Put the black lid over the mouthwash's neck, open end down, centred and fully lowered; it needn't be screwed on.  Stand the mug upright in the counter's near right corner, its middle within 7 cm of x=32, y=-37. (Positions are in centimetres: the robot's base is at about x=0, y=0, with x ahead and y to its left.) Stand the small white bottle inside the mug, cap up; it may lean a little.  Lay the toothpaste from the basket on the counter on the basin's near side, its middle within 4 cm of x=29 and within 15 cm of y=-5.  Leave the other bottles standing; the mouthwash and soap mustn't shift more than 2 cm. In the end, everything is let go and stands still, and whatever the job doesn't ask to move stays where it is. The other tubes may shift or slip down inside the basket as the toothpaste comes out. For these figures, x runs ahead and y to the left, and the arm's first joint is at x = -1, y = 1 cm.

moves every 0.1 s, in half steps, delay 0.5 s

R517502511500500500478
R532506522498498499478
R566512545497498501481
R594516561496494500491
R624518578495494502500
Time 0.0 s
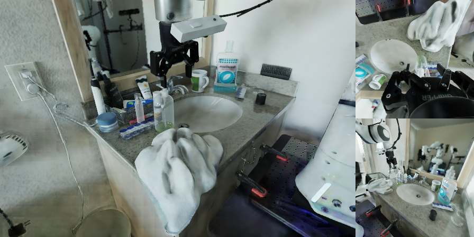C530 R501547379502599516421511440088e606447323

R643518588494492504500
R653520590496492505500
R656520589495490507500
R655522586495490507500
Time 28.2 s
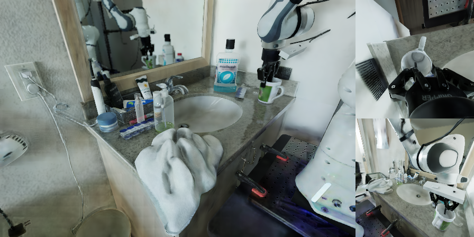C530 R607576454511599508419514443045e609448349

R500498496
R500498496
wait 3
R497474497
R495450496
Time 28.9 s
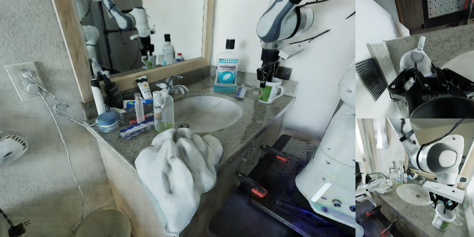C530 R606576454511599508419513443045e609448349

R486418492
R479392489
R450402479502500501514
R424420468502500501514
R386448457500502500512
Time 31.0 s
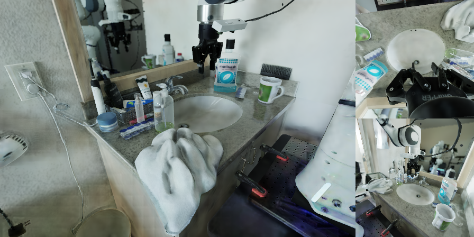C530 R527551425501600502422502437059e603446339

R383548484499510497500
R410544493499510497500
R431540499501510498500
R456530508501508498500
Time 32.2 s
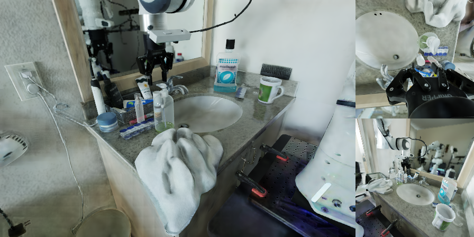C530 R483557412500600499423499436059e579453351

R500502511
R501500509
R502498505
R501500503
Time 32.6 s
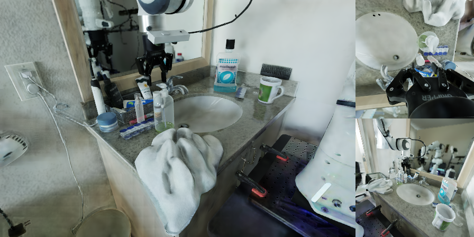C530 R482558411500600499421499439059e578453352

hold
hold
hold
hold
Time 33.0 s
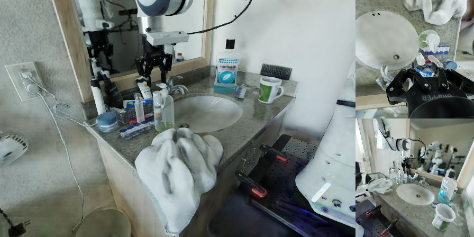C530 R482559412500600500421500439059e578453352

R503520499
R503540499
R503562499
R503576499
R503572499
R502560501
R503536499
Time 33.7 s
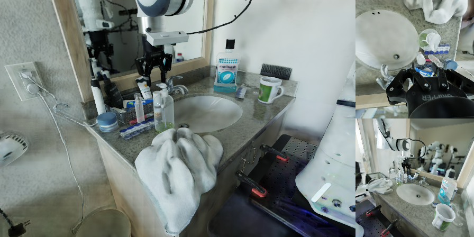C530 R481559413500600500421500439059e577454352

R504518500
R505506498
R505500498
R505500498
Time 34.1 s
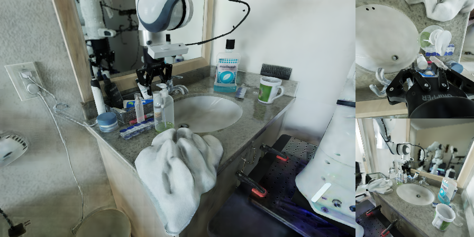C530 R481569413500600500421500439059e575455354

R505500498
R505500498
R505500498
R505498498500500500460
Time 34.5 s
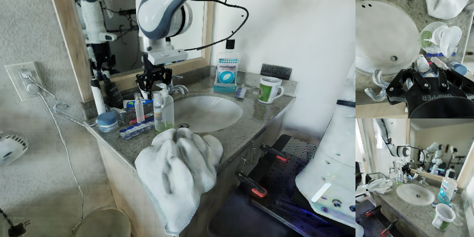C530 R481572413500600500421500439059e573456356

R505498498500500500460
R503496497500500500460
R503496499500500500460
R503496499500500500464
R503496499500500500467
R503496499500500500467
R501496498500500500467
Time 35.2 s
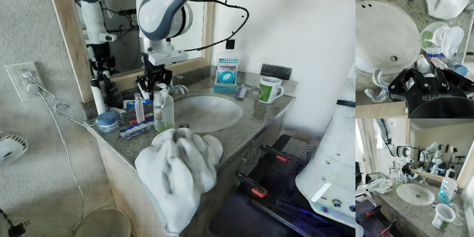C530 R481573413500600500421500439042e573456356

hold
hold
hold
hold
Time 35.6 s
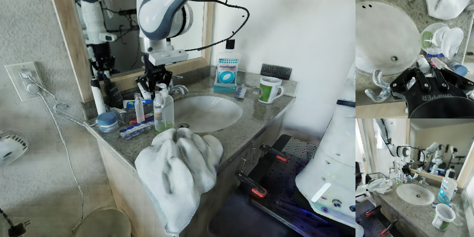C530 R481573413500600500421500439034e573456355

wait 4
R500478500
R500458500
R513424505
R529396508
R565394521
R597402532
R633428540
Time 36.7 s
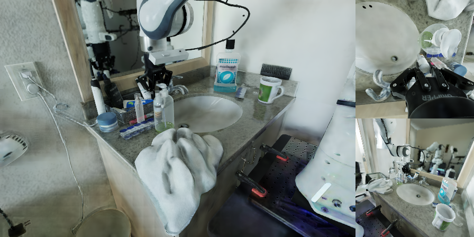C530 R481572413500600500421500439034e574455355

R659450545
R671462541496494498490
R675466538496494500490
R674464536497494501490
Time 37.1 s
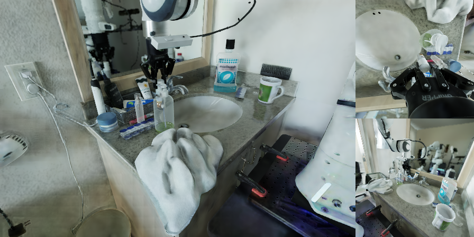C530 R486559415500600501420500441034e580452351

R671462537497492501490
R669462536497492501490
R667460537497492501490
R664462538497492501490
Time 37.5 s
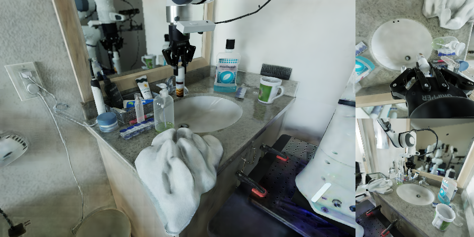C530 R507551424501600501419501442034e592448346

R663462540497492501490
R661464539499492502490
R661468541499492502490
R662472544498492504490
